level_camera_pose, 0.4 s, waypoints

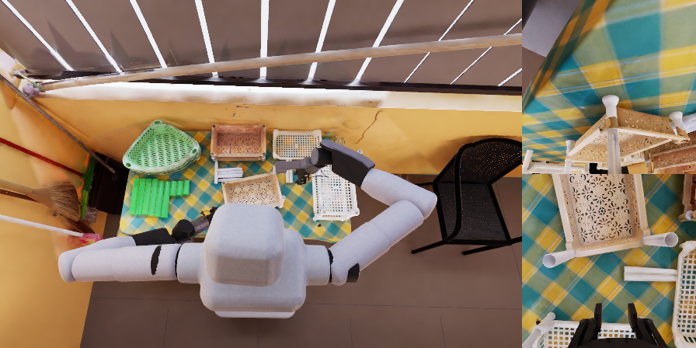R 174 1120 348, -21 98 -1, -2 0 100, 31. L -140 1193 207, 55 71 44, -62 0 78, 16. Camera 1309, 1 95 31, 100 -1 0
R543780337479598499498500600031 L465798302555571544438500578016

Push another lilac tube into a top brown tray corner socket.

R543780337479598499498500600032 L465802301555571544438500578000
